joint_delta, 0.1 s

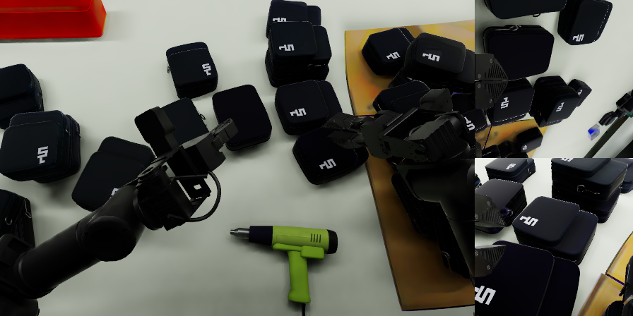R joints -17 -40 12 -116 -139 8 -73, 508 -175 152, 48 42 -77, -59 -49 -64, 25. L joints -23 50 -38 -140 107 3 66, 471 74 222, 75 -34 -57, 8 -80 59, 0. Camera 160 47 779, 39 1 -92, 3 -100 0

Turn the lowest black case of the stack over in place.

R517436442533439542484475 L502331393533342475616500
